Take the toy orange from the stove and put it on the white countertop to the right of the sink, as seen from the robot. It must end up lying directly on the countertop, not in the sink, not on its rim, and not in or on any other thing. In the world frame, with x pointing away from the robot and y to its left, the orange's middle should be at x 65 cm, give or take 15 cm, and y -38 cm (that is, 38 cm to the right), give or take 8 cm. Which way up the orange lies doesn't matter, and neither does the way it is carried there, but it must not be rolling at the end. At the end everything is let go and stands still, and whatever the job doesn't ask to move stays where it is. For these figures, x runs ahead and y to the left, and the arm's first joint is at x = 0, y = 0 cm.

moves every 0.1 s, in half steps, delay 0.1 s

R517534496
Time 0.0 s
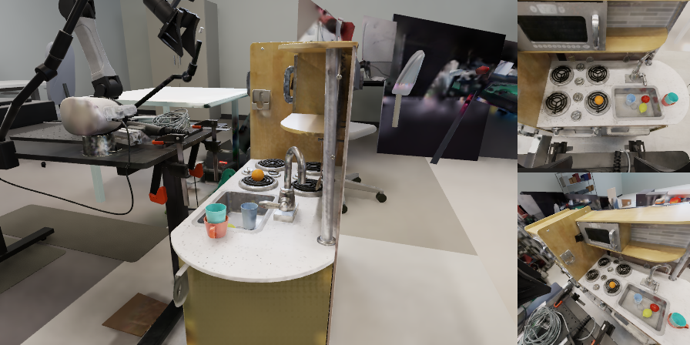C519 R448501517569569476469498405074

R533566492502500502500
R552616488503500506500
R564656486506498513500
R572672485506498513500
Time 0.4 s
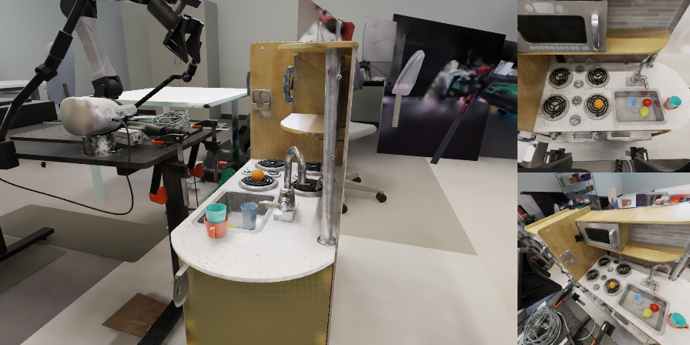C519 R454512515568570477469498405074

R578664486505498509500
R584650486502498502500
R589644485502498498500
R588646487502498498500
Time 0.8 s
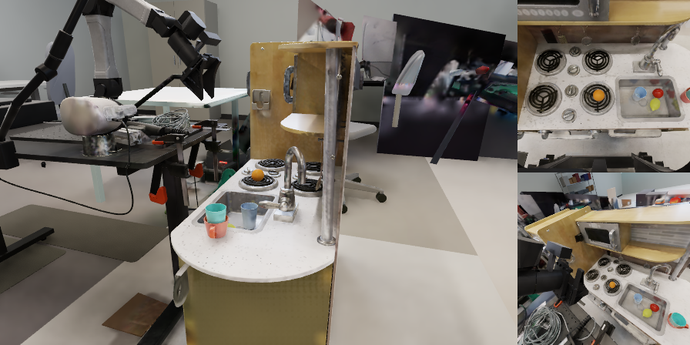C519 R465538512562575479470498405074

R585648484504500500500
R584646486504500500500
R593636483502498498500
R595614484501498494500
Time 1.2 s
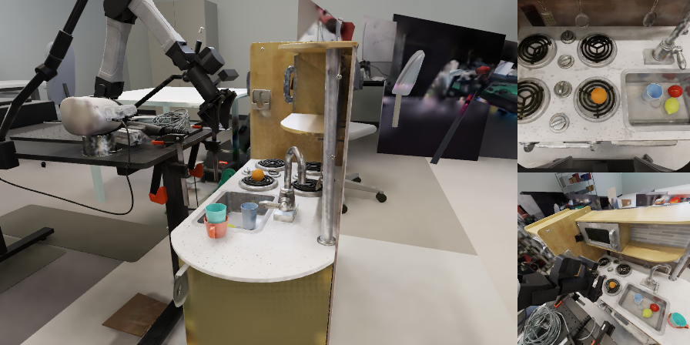C519 R475564509558579481470499405074

R589602485501498494500
R570582489
R555570493502498498500
R534554500
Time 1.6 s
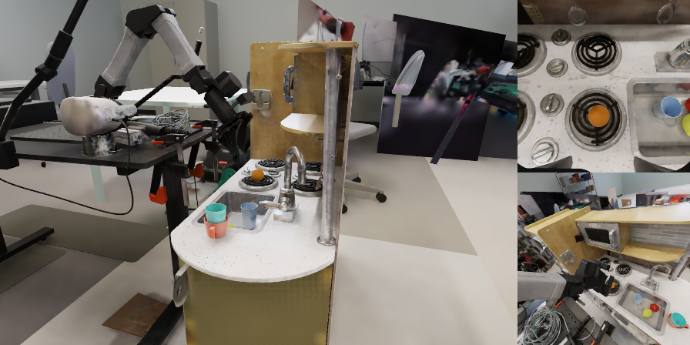C519 R488577506560578481470499405074

R520544502
R505536507503498504500
R497532510503498506500
R493530511505498507500
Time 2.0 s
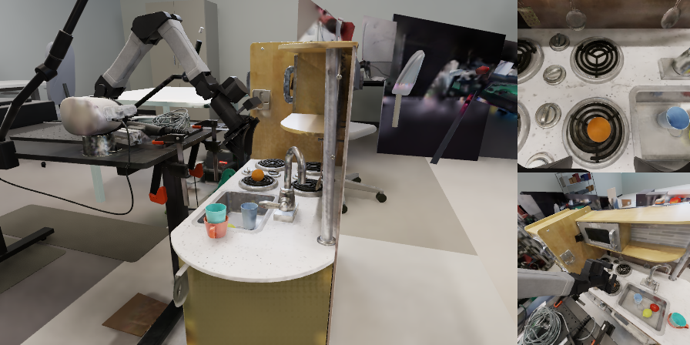C519 R492579505561577481470499404074

R489530511505500507500
R486532512505500509500
R486534512505500509500
R487530510503498508500
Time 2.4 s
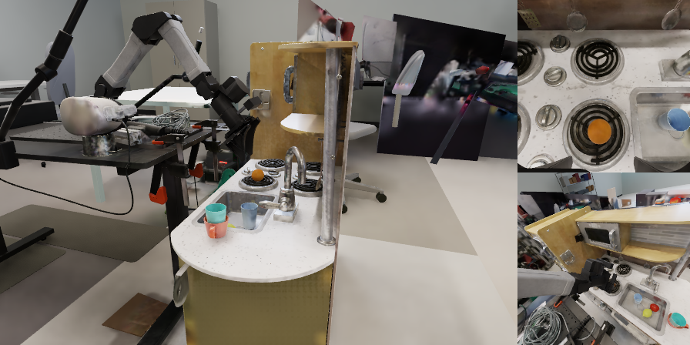C519 R492580505561577481470500404074

R489522509503498506500
R491510505
R496502501
R496500500
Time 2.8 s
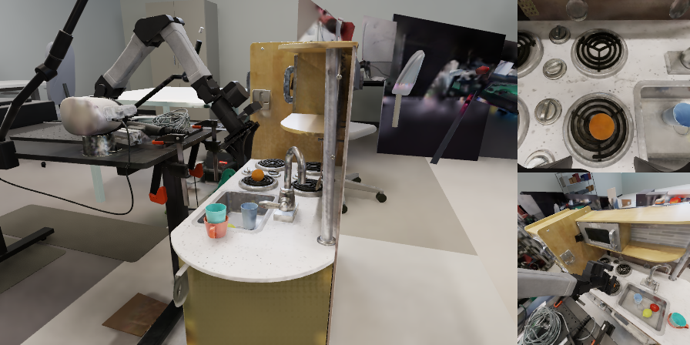C519 R491583506559579483471500404074

hold
hold
hold
hold
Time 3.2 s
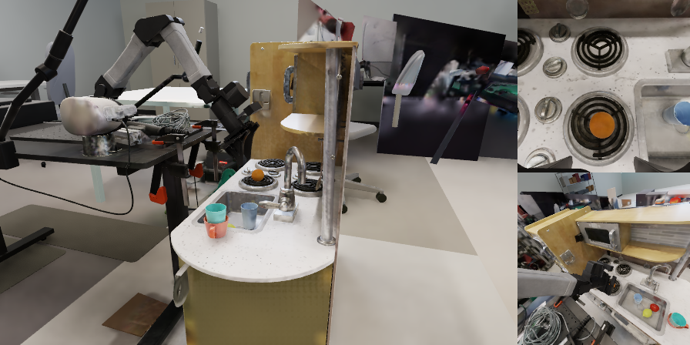C519 R491583507558579483471501404074

hold
R519516496
R535536492
R548550490
R541560493
